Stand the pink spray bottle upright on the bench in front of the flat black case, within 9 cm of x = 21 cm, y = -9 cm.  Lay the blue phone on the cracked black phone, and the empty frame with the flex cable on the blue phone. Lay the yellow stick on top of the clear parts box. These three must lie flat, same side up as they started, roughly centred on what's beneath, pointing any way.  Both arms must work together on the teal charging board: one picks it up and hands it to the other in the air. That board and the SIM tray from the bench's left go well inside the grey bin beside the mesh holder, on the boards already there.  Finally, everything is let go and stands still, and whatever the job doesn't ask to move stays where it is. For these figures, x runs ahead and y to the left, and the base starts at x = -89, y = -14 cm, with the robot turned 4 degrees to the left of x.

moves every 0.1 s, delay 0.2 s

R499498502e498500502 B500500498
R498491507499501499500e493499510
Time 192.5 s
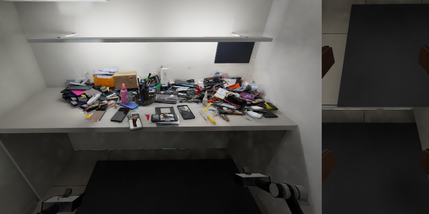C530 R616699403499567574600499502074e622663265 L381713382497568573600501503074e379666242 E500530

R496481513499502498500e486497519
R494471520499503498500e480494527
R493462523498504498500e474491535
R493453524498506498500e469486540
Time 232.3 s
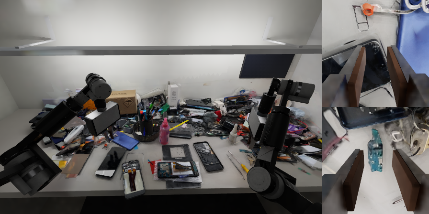C530 R607630378501600500472500404024e583610320 L441626383501600504545496589018e392596330 E500530

L493500498498494500500e497499500
L497500499e497500500
hold
hold
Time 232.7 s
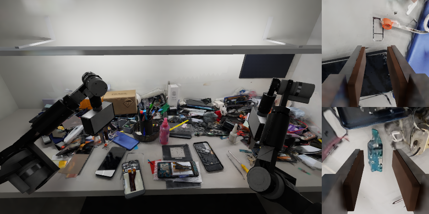C530 R607630378501600500472500404024e583610320 L438625382501600500536499593018e390595330 E500530

hold
hold
L501514501e500508498
L503538502500501500500e498522493
L502542500e497524492
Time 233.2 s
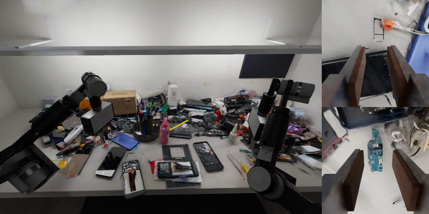C530 R607630378501600500472500404024e583610320 L438628382501600501536499593018e389597329 E500530

L500520498e499511496
L500503499
hold
hold
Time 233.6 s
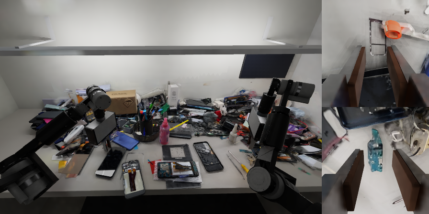C530 R607630378501600500472500404024e583610320 L439638382501600500537499593018e389603327 E500530

hold
L500501501
L500502501
L499502500
L499503501
L500503501
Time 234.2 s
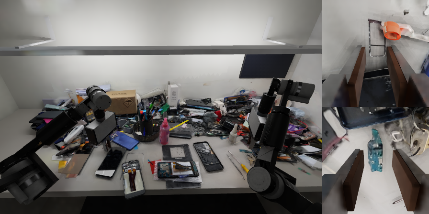C530 R607630378501600500472500404024e583610320 L438639382501600500537499593018e389603327 E500530

hold
L500501500500500501482
L500501500500500501482e505503499
L500501500500500500488e504503499
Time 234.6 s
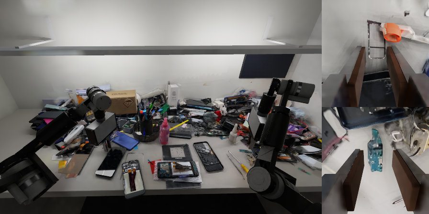C530 R607630378501600500472500404025e583610320 L438639382500600501537499593012e389603327 E500530

L500501500500500500488
L500500500500500500488
hold
hold
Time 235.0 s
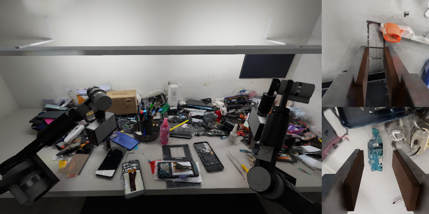C530 R607630378501600500472500404025e583610320 L438640382500600501537499593012e389604327 E500530

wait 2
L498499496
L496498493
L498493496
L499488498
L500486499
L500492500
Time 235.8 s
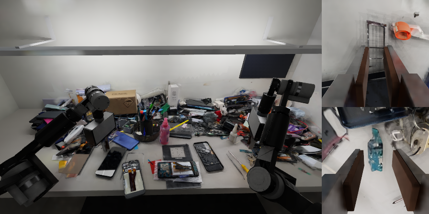C530 R607630378501600500472500404025e583610320 L437637380500600500537500593012e389604327 E500530

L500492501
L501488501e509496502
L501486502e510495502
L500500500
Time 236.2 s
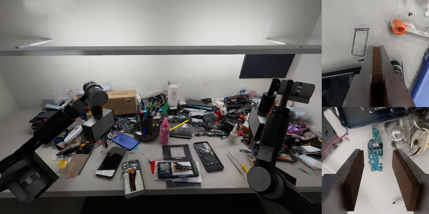C530 R607630378501600500472500404025e583610320 L437632380500600500537500593000e389602328 E500530

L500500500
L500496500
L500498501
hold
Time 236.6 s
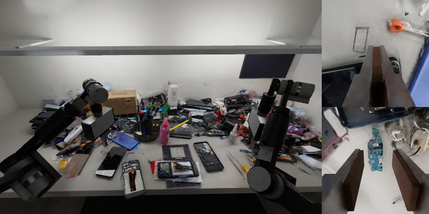C530 R607630378501600500472500404025e583610320 L437631380500600500537500593000e391601328 E500530

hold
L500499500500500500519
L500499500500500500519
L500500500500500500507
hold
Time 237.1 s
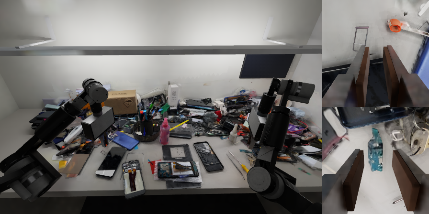C530 R607630378501600500472500404025e583610320 L437631380500600500537500593019e391601328 E500530

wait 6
L499508495500507500500e494506498
L496522485500520500500e483516493
L495525483500521500500e481518492
L497513492500509500500e491508496
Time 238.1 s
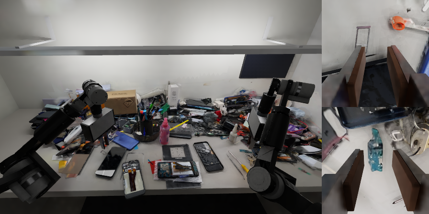C530 R607630378501600500472500404025e583610320 L437635377501600501551499586019e389603327 E500530

L499502498
hold
hold
hold
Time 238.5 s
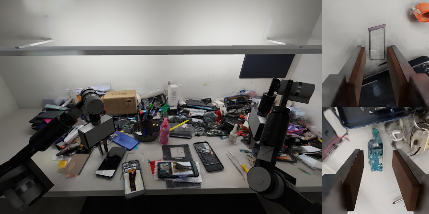C530 R607630378501600500472500404025e583610320 L436638375501600501558499582019e385607325 E500530

L500501500
L500502501
L499503501
L499503500
L500502500
L500502501499500501500
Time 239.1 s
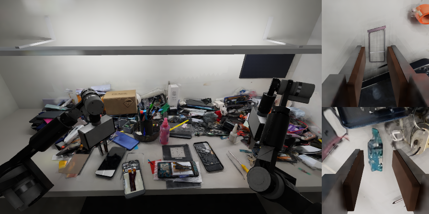C530 R607630378501600500472500404025e583610320 L436639375501600500557499582019e385607325 E500530

L500502501
hold
hold
hold
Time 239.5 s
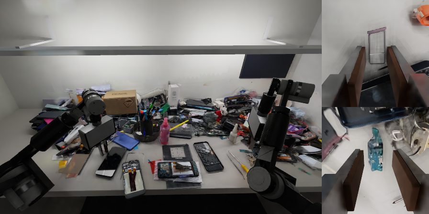C530 R607630378501600500472500404025e583610320 L436639375500600500557500582018e385607325 E500530

hold
L500501500
L500502500
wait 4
L500501500500499500481
L500501500500499500481
L500500500500499500489
L500500500500500500489
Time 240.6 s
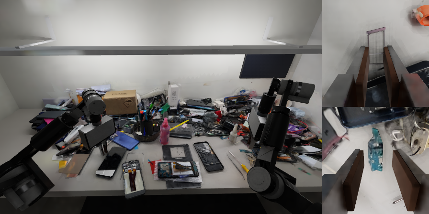C530 R607630378501600500472500404025e583610320 L436639375500600500557500582012e385607325 E500530

L500500500500500500488
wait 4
L500495500e500497501
L500484499e500490504
L500481499e500488505
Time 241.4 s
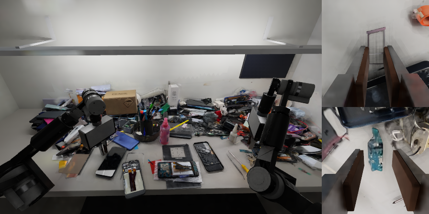C530 R607630378501600500472500404025e583610320 L436639375500600500557500582012e385606326 E500530

L501491501e500494502
L501498501
hold
hold
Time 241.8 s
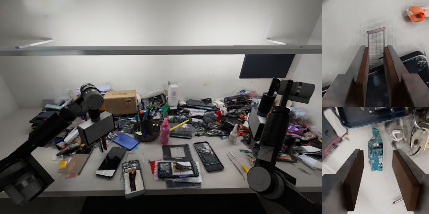C530 R607630378501600500472500404025e583610320 L436634375500600500557500582012e386604327 E500530

hold
Le500501500
L502499502501502499490e501501500
L505499505502505498490e503503499
L507498507503507498490e506504499
L510497508504509497490e507504499
L512497510505510497490e508505498
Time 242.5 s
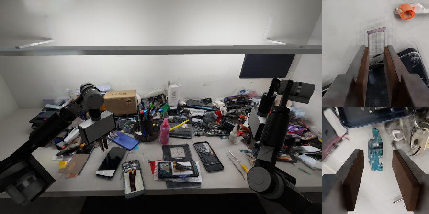C530 R607630378501600500472500404025e583610320 L438633377502600503562497578012e387604327 E500530

L512496512506511497490e510506498
L513494513507513496490e511507497
L514494514507514496490e513508497
L514494515508515497490e514507497
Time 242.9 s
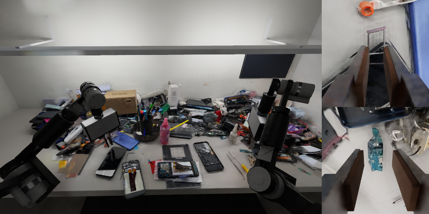C530 R607630378501600500472500404025e583610320 L443631383509599511575486564012e391607326 E500530

L513492516509516498490e514508496
L513492516510516498490e515508496
L512492516510516499490e515509495
L510491516510516500490e517508495
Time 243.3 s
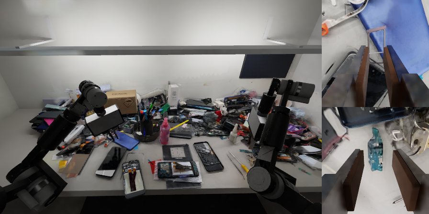C530 R607630378501600500472500404025e583610320 L449628391517596523588475541012e398610324 E500530

L510491517511515500490e516508494
L509492516511515501490e516508494
L506492515511515502490e516508494
L504492515511514503490e516508493
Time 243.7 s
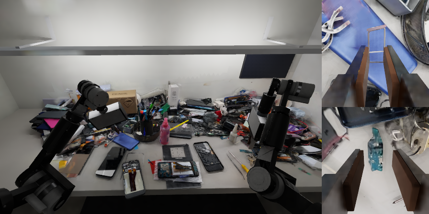C530 R607630378501600500472500404025e583610320 L453623398522591534595472512012e405613322 E500530

L503493514511513504490e516507493
L502493513510512504490e515507493
L500494512510511504490e515506493
L499495511509510505490e514506493
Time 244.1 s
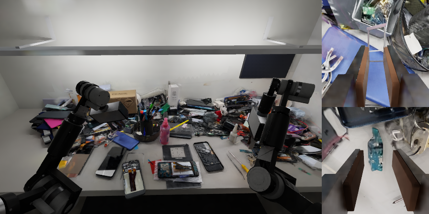C530 R607630378501600500472500404025e583610320 L454620405525586544597478487012e412616319 E500530

L498497509508509506490e513504494
L497497508507508505490e512505494
L497498507506507505490e511504494
L497499506506506505490e509504495
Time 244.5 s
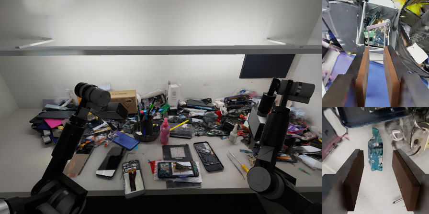C530 R607630378501600500472500404025e583610320 L453617410525582552595489471012e417618317 E500530

L497499505505505504490e507503495
L498500504503504503490e506502497
L498500502502503502490e505501498
L499500501e503501498
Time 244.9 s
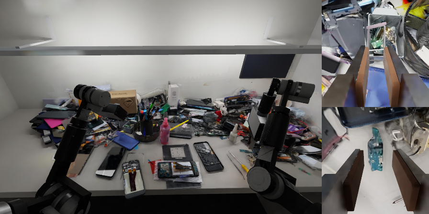C530 R607630378501600500472500404025e583610320 L452617412524579556593498462012e421620315 E500530

Le501500499
hold
hold
hold
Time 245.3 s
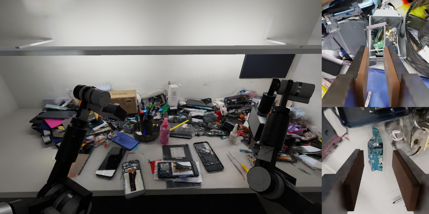C530 R607630378501600500472500404025e583610320 L452617413524579556592499461012e422620314 E500530

hold
L505510507e502502498
L514530519500499500490e505505495
L515533518e506505494
L507516507e503502497
L501503501
hold
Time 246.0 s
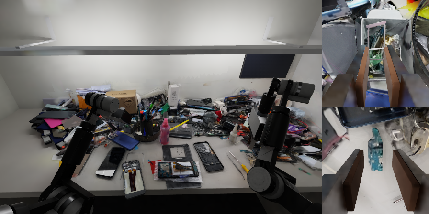C530 R607630378501600500472500404025e583610320 L456627419524579556593499462012e423621313 E500530

hold
hold
L500500500500499500517
L500500500500499500517
L501500500500500500507
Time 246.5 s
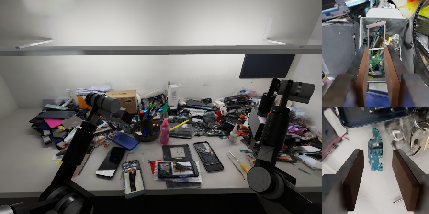C530 R607630378501600500472500404025e583610320 L456627419523579557593499463022e424621313 E500530

hold
hold
hold
hold
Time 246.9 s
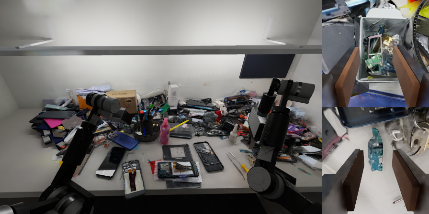C530 R607630378501600500472500404025e583610320 L456627419523579557593499463029e424621313 E500530

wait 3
L495489494e502499500
L486470481e505496501
L485468480e505495501
L493485492e502497501
L499497499
hold
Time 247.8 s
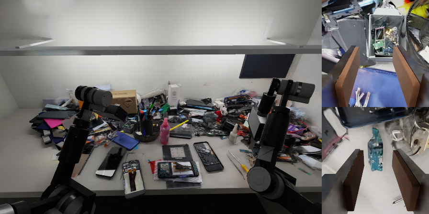C530 R607630378501600500472500404025e583610320 L452617413523579557593499463029e425620313 E500530

hold
hold
L500500500500500500540
L500500500500500500540
L500500500500500500521
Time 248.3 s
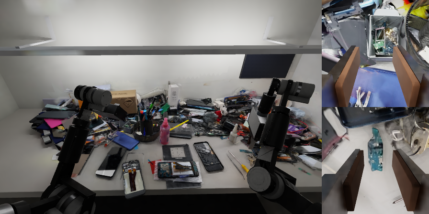C530 R607630378501600500472500404025e583610320 L452617412523579557593499463052e425620313 E500530

L500500500500500500505
hold
hold
hold
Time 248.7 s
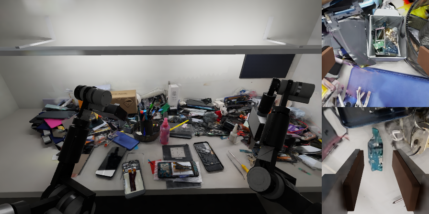C530 R607630378501600500472500404025e583610320 L452617412523579557593499463073e425619313 E500530

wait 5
L501501499498499500500e500498501
L504505495494496500500e500493504
L506509490489492499500e500488507
L506511486485488500500e500483510
L503510484484485501500e500480511
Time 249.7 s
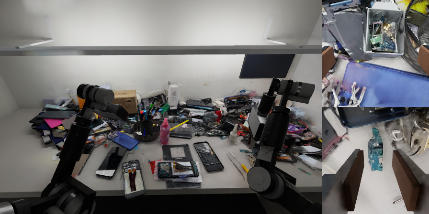C530 R607630378501600500472500404025e583610320 L453620410520584550595495470073e425616315 E500530

L500508484485484502500e501480511
L497505484487485504500e501480509
L496502487490488504500e500484507
L497501493494492502500e500490505
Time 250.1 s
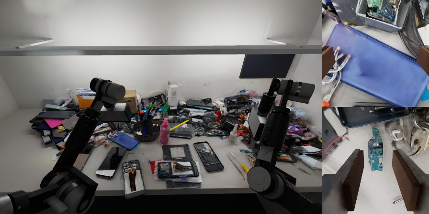C530 R607630378501600500472500404025e583610320 L453624402507595531600494495073e425609319 E500530

L499500498498497501500e500496502
hold
hold
hold
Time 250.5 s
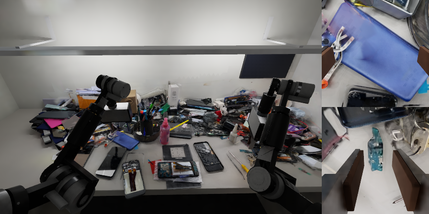C530 R607630378501600500472500404025e583610320 L453624400503596527600496502073e426606320 E500530

hold
L500500500500499500500e500500500
L500500499499495499500e500499500
L500501499499491498500e500498501
L501502498499487498500e499498501
L502502497498484498500e500496502
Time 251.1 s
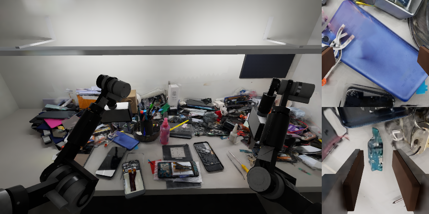C530 R607630378501600500472500404025e583610320 L453624400503596526599494510073e426605321 E500530

L501502498497482498500e500494502
L501502498498479498500e500494503
L501502497498478498500e500495502
L500502497498478498500e500495502
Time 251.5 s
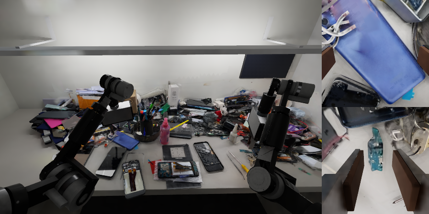C530 R607630378501600500472500404025e583610320 L453625399499597523592491539073e425603321 E500530

L500501497499478498500e500495502
L500502497499479499500e500495502
L500502498499481499500e500495502
L500501498500483499500e500496502
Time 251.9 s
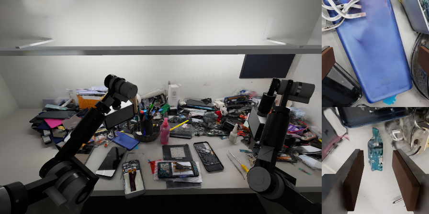C530 R607630378501600500472500404025e583610320 L454626397494598520572490568073e425601322 E500530

L499501498500485500500e500497501
L499501499500490500500e500497501
L500500499500495500500e500499501
Le500499500
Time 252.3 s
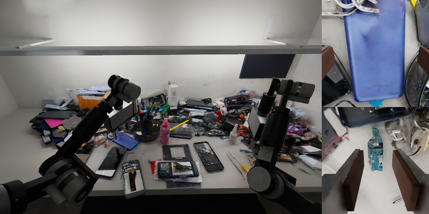C530 R607630378501600500472500404025e583610320 L453627396491598518555490583073e425600323 E500530

hold
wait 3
L500509499502500499500e499513496
L499526496505500496500e498536486
L497529494504500496500e498539484
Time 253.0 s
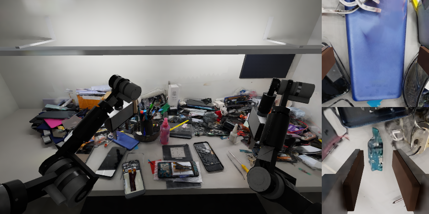C530 R607630378501600500472500404025e583610320 L453628396491598519554488583073e425603322 E500530

L498515496e499517492
L500503499
hold
hold
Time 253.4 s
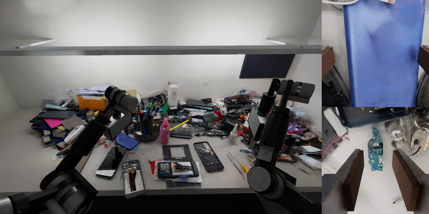C530 R607630378501600500472500404025e583610320 L453635395495597523554483583073e425612318 E500530

hold
L500502500
L500504501
L500504501e485501505
L500503500e480500507
L498502501
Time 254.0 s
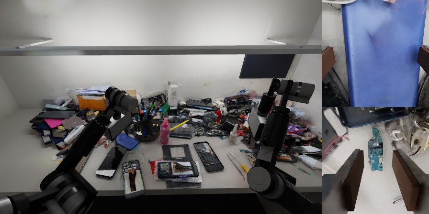C530 R607630378501600500472500404025e583610320 L453637395495597523554483583073e423612318 E500530

L500502501
hold
L501500501e483495507
L501500502e480493509
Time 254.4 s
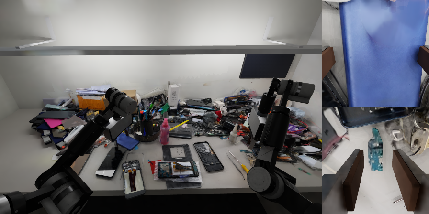C530 R607630378501600500472500404025e583610320 L453637395495597523554483583073e419611320 E500530

L499500503
L500500502
L500500502
L501500502e488494506
